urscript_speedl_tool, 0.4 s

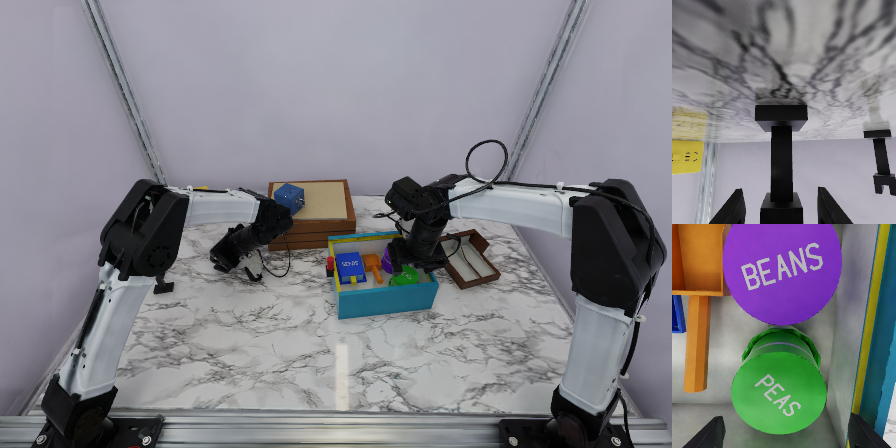R 180 559 501, -3 98 17, 99 1 15, 70. L -293 601 588, -71 64 28, -37 1 -93, 45. Camera 658, 1 64 76, 100 -1 0

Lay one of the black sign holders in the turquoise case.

speedl(in_tool([0.007, -0.003, -0.029, 0.02, 0.02, 0.01]), a=5) # right
rq_move(70) # right
speedl(in_tool([0.000, 0.000, 0.000, 0.00, 0.00, 0.00]), a=5) # left
rq_move(136) # left
